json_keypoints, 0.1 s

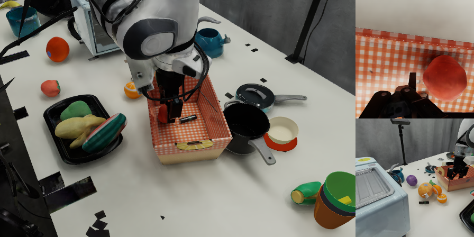R 600 47 44, -4 11 -99, 29 95 9, 70. Camera 291 -458 585, 41 59 -69, 83 -56 0
{"arm": {"points": [605.2, 33.7, 163.3, 587.4, 3.9, 40.0, 613.4, 89.3, 48.2]}}

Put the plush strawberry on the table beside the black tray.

{"arm": {"points": [605.7, 34.7, 155.1, 588.2, 4.5, 31.8, 614.0, 90.1, 39.9]}}
